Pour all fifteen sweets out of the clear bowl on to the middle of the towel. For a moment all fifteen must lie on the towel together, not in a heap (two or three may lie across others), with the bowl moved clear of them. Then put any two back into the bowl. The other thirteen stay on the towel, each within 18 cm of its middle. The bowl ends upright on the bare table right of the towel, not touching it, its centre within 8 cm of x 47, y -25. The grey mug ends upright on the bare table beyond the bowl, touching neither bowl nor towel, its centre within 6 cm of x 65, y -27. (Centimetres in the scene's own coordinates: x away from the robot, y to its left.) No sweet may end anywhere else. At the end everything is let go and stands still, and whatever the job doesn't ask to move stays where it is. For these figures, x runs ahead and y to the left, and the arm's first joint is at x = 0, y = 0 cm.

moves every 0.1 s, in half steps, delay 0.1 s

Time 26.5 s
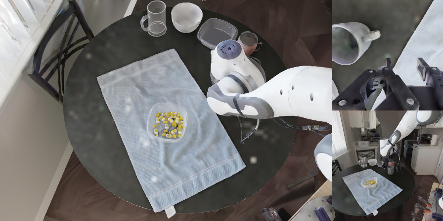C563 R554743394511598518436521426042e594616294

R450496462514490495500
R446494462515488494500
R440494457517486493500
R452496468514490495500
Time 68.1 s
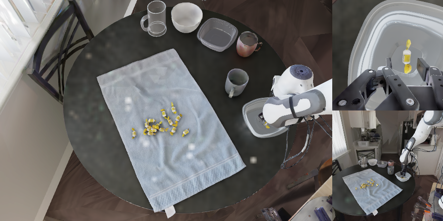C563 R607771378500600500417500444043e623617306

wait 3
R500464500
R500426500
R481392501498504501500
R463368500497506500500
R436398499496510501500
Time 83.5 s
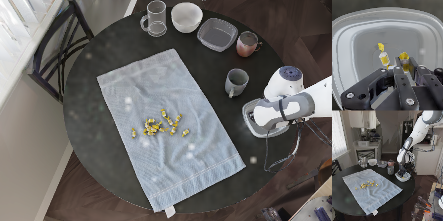C563 R599770374501600497403500477015e616616305

R500506514504504502527
R501504512504504502519
R501504512504506502510
R501504509504504502500
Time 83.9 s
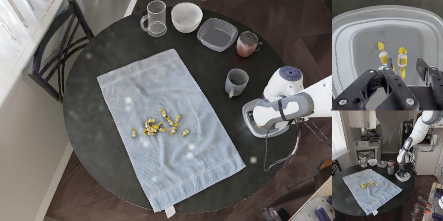C563 R599770375501600498402500478042e616617305

R502504506
R503502505
R504502502
hold
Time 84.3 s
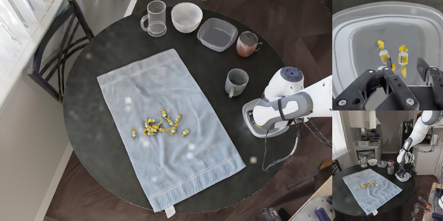C563 R599771376500600499402499479042e616617306

hold
hold
hold
hold
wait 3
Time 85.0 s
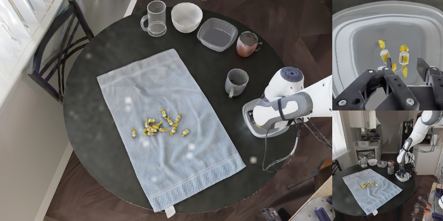C563 R599771376500600499402500479042e616617305

hold
R500464500
R500428500
R500382497
R500344490
R503322483
R506362474
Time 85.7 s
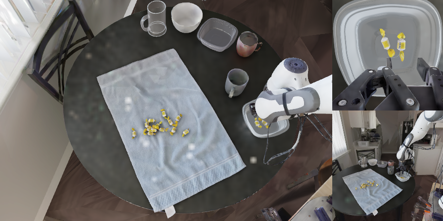C563 R598755380499600501402500479042e618610298

R508364467
R510416463
R510450463
R510478466
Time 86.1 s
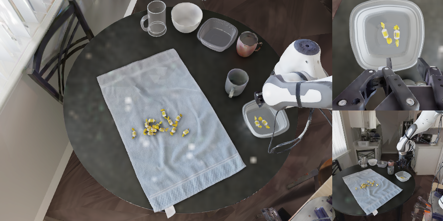C563 R598739380499600502402500479042e620603288

R509492469
R509496471
R509494474
R508492480
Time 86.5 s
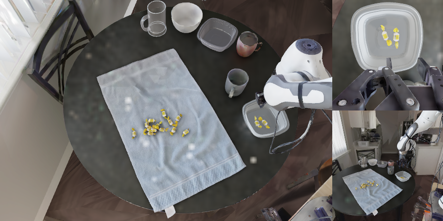C563 R598739378499600501402500479042e620602287

R504490485
R503490490
R502494496
hold
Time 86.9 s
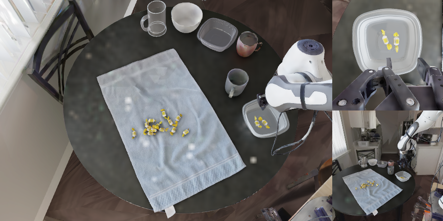C563 R599738376500600499402500479042e620601285

hold
R500504503
R500504503
R498504504
R498504504
R498504504
R498504504
R498504504
R498504504
R500504503
R498504504
R499502506
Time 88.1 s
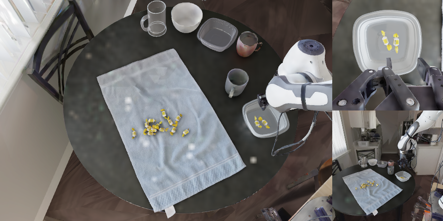C563 R599738375500600499402500479042e620601285

R499502506
R499500506
R499500506
R499498506
R499500506
hold
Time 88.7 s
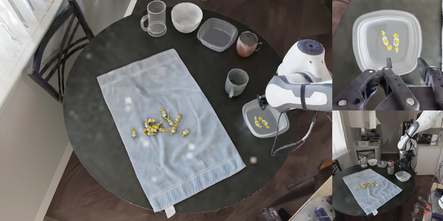C563 R599738376500600499402500479042e620601285

hold
hold
hold
hold
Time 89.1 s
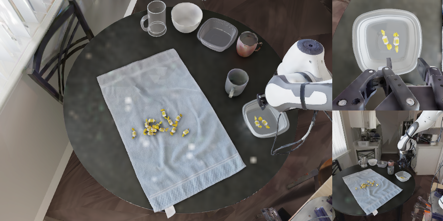C563 R599738376500600499402500479042e620601285

hold
hold
hold
hold
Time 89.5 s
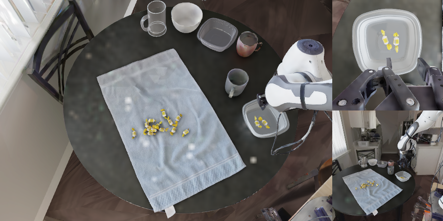C563 R599738376500600499402500479042e620601285

hold
hold
hold
hold
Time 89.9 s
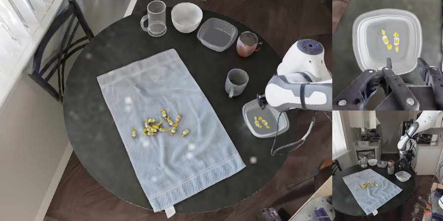C563 R599738376500600499402500479042e620601285

hold
hold
hold
hold
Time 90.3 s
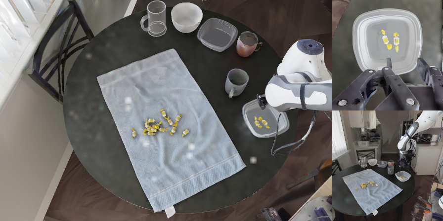C563 R599738376500600499402500479042e620601285

done
